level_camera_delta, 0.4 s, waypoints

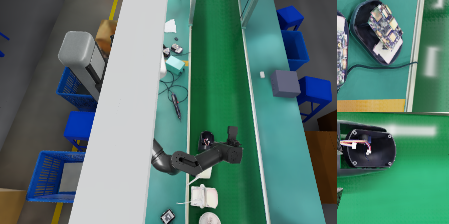R 332 1171 274, -2 92 38, 99 7 -11, 42. L -16 1330 1170, 78 62 8, 10 0 -100, 68. Camera 1368, 0 92 39, 100 0 0

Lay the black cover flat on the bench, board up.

R496499497500505500540 L501500500500502500524
